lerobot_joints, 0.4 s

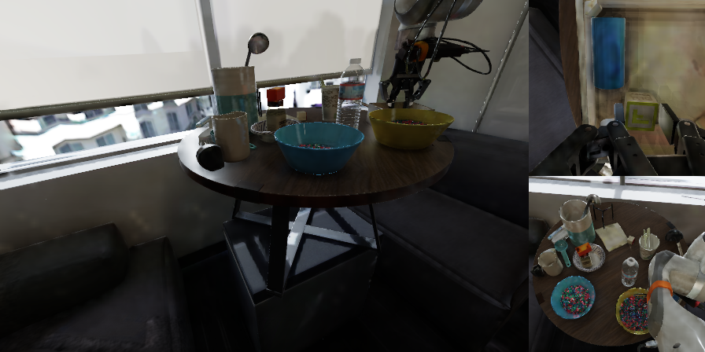R joints -18 8 -7 -112 0 121 18, 534 -246 40, -1 0 -100, 67 74 -1, 35. Camera 203 501 202, 73 -49 -47, -58 -82 -6
{"j1.pos": -17.8, "j2.pos": 7.9, "j3.pos": -7.1, "j4.pos": -112.2, "j5.pos": 0.2, "j6.pos": 120.6, "j7.pos": 18.2, "grip.pos": 41}

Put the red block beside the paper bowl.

{"j1.pos": -17.8, "j2.pos": 7.0, "j3.pos": -7.1, "j4.pos": -113.3, "j5.pos": 0.5, "j6.pos": 121.2, "j7.pos": 18.0, "grip.pos": 52}
